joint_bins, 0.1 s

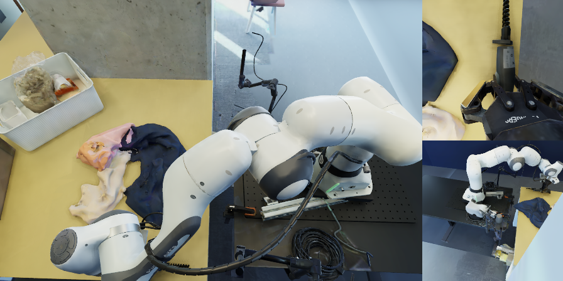R joints 23 69 6 -55 -2 116 24, 650 348 6, -16 -1 -99, -5 100 -1, 49. Camera 394 411 889, 4 -53 -85, -100 -8 0

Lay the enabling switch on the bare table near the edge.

128 128 128 128 128 128 128 218
